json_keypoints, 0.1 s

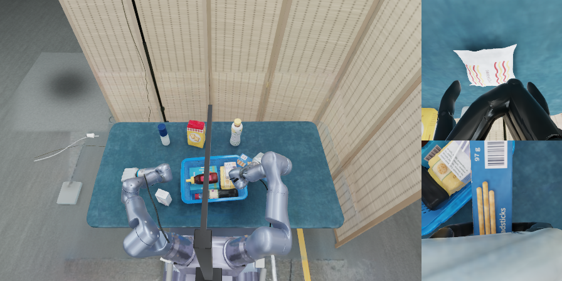R 437 -237 169, 14 23 -96, 82 -58 -2, 46, tips -13 91 121, -27 129 142, -29 79 91, -40 82 72, -55 80 61. L 419 438 58, 51 -7 -86, 12 99 -1, 91, tips 20 75 135, 33 153 138, 32 78 86, 43 81 68, 57 78 58. Camera -175 -21 1325, 56 3 -83, 3 -100 -1
{"right": {"points": [420.3, -265.0, 284.5, 409.6, -217.9, 169.7, 463.8, -256.0, 168.2], "thumb": [-13.1, 90.6, 121.2], "index": [-26.7, 129.3, 141.8], "middle": [-29.5, 78.9, 90.5], "ring": [-40.2, 81.7, 72.1], "little": [-54.8, 79.9, 60.7]}, "left": {"points": [357.7, 446.0, 161.4, 425.0, 493.3, 57.9, 412.0, 382.7, 58.8], "thumb": [20.2, 74.8, 135.4], "index": [32.6, 152.6, 138.2], "middle": [32.0, 78.1, 86.1], "ring": [42.5, 80.7, 67.7], "little": [57.2, 77.9, 57.6]}}

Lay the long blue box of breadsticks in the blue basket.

{"right": {"points": [432.7, -229.8, 286.1, 437.5, -194.5, 171.0, 454.8, -204.6, 170.4], "thumb": [-13.2, 90.4, 121.6]}, "left": {"points": [357.7, 446.0, 161.3, 425.4, 496.6, 57.7, 411.7, 379.6, 58.7], "thumb": [20.1, 75.1, 135.2], "index": [32.6, 152.4, 138.2]}}
